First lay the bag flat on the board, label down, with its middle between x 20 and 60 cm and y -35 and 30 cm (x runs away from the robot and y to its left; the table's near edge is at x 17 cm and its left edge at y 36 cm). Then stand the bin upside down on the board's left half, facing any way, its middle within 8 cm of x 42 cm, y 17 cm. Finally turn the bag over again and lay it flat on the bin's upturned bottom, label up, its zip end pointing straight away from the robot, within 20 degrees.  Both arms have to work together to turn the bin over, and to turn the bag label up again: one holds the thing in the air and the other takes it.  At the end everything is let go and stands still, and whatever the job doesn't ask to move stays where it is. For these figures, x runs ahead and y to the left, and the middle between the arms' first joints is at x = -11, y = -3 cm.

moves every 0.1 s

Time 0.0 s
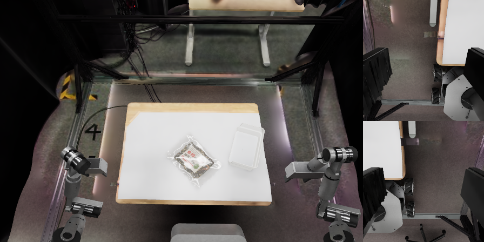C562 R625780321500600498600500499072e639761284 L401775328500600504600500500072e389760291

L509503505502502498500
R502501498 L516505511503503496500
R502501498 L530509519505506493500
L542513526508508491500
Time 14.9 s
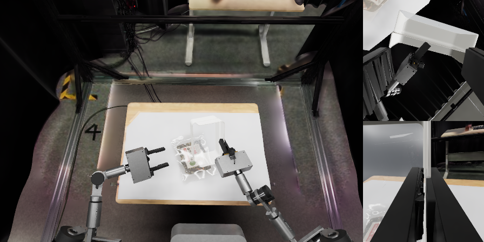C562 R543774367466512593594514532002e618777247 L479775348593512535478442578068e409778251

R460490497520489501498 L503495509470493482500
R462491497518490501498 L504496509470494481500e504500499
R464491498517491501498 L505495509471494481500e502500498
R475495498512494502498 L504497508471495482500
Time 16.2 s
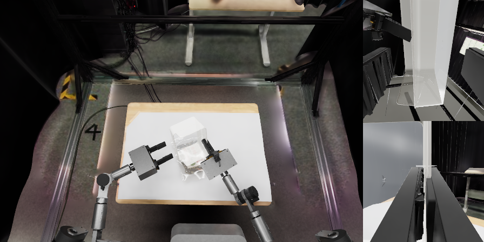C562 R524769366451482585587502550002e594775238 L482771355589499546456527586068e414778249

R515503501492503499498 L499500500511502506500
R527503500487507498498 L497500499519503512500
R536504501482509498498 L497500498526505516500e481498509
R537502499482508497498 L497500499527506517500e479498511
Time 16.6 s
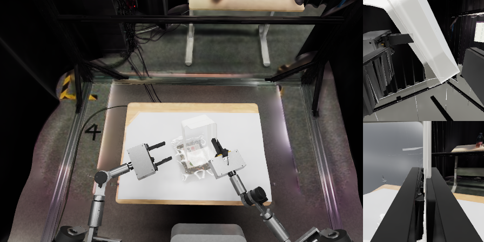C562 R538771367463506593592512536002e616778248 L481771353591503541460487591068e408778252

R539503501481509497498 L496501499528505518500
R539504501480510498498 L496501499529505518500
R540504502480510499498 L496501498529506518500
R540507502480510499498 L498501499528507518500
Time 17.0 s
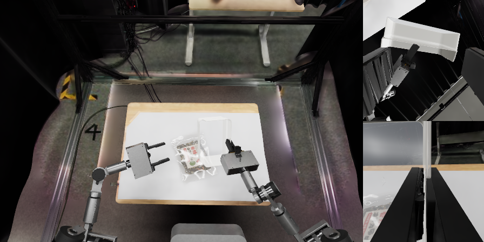C562 R555775366477537590597518517002e622776256 L480773353593511535478439576068e403777257

R540511502480511499498 L500502501527509518500
R540513502481511499498 L502503503527512517500
R540516502480510498498 L503503504527514517500
R540517503480510499498 L504503504526514517500
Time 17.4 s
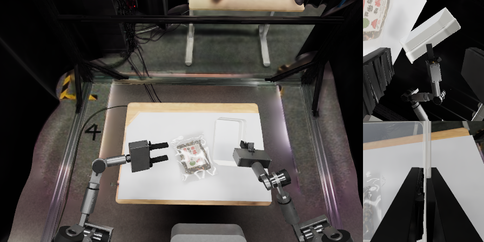C562 R574783366493565576598517495002e619774265 L481774353594523525510411543068e398774267

R540516503480511499498 L504504504526514517500
R540517502480511498498 L504504504526514517500
R540516503480510498498 L504504505526514518500e500491522
R534514502483509499498 L505504505526515517500e502491522
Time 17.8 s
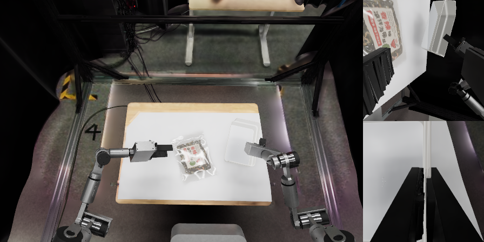C562 R591791366505585552596510475002e616770277 L483776355591539516540408499068e397770278

R527510503487508499498 L507504505526516516500
R516506502492504499498 L510508505525519514500
R505501502 L514509504523522513500
L515509505521523513496
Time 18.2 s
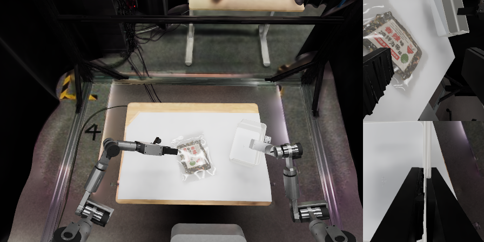C562 R597794366508590543595506469002e616767282 L488780356584554507550428452067e399764289

L516510506521524512500
L517510506521524512500
L516511505521524512500
L516510506522524512500
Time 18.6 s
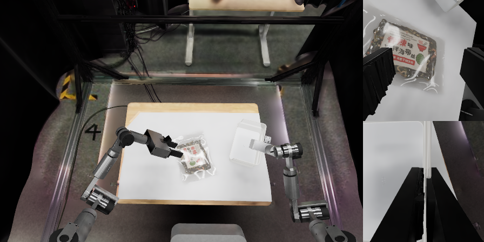C562 R597794366508590543595506469002e615767282 L494786359573568497535459415065e405755301

L516510506521524513500
Re494501499 L516510505521523512500
Re493501499 L516510506521523511500
L512508504515517509495
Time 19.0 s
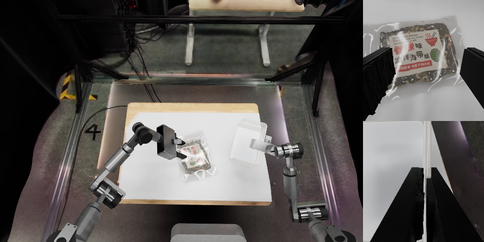C562 R597793367508590543595506469002e615767282 L500791360559581497506492400063e414749307

L509504503510511506495
L504502501505506503500
hold
hold
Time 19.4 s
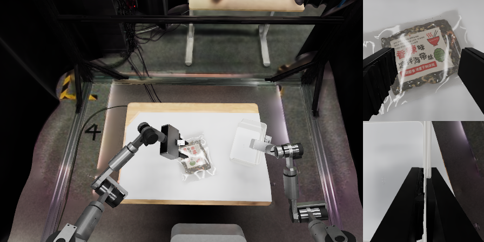C562 R597793367508590543595506469002e615767282 L502792361556583498498499400061e417747309

hold
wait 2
L507507502
L513514503500500501500
L521525504500500502500
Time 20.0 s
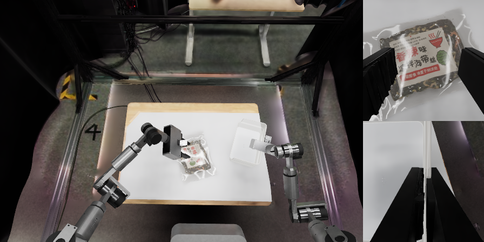C562 R597793367508590543595506469002e614767282 L506796362555583499499499400061e420746308

L527535507500500503500
L519534503
L511530501
L504523500
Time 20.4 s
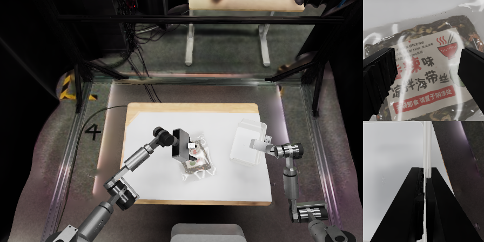C562 R597793367508590543595506469002e614767282 L513810364553585499499499400061e430745308

L501514499
L500507500
hold
hold
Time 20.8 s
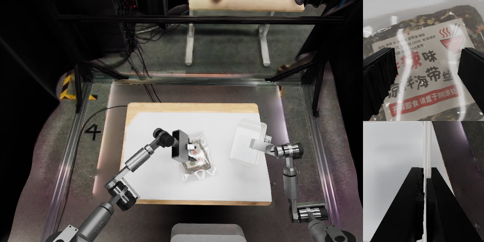C562 R597793367508590543595506469002e614767282 L513813364553585499499499400061e431745307

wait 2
L500501500
L500502500
L500502500
L500502500
L500502499
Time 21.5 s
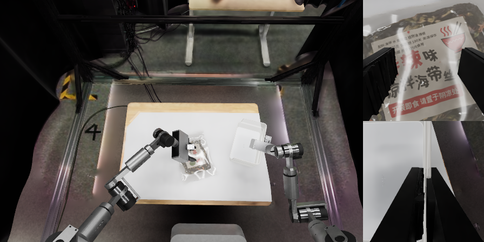C562 R597793367508590543595506469002e614767282 L513814364553585499499499400061e431745307

L500502500
L500503500
L501502500
L500502500
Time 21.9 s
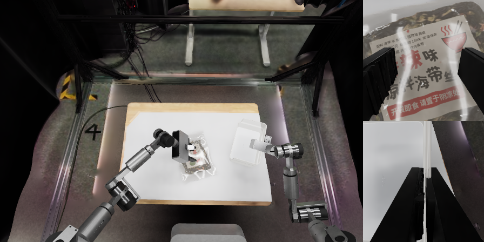C562 R597793367508590543595506469002e614767282 L513815364553585499499499400061e431745307

L500503500
L500503499
L500502499
L500503500
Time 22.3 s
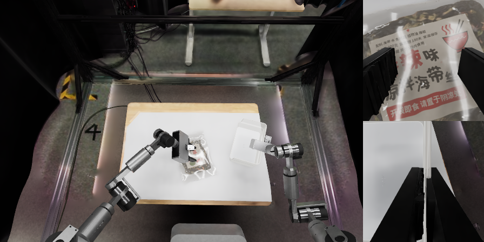C562 R597793367508590543595506469002e614767282 L513815364553585499499500400061e431745307

L500503500
L500502500
L500502500
L500503500
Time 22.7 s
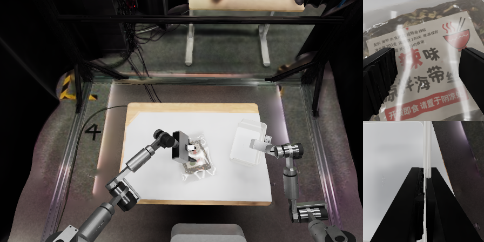C562 R597793367508590543595506469002e614767282 L513816364553585499499500400061e432746307

L500503500
L500502500
L500500500
hold
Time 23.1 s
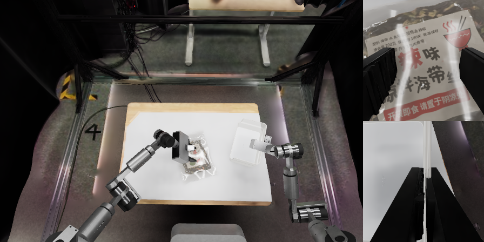C562 R597793367508590543595506469002e614767282 L513817364553585499499500400061e432745307

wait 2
L500502500
L500502500
L500502499500499500500
L500502499500497500500
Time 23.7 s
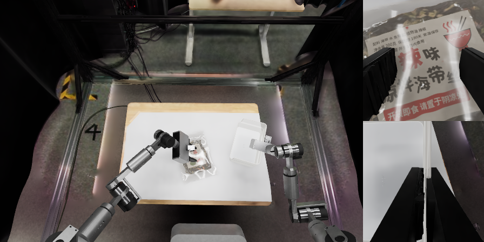C562 R597793367508590543595506469002e614767282 L514817364553585500500500400061e432746306

L498502498500492500500
L498502496500489500500
L497502494500488501500
L497502494499487501500
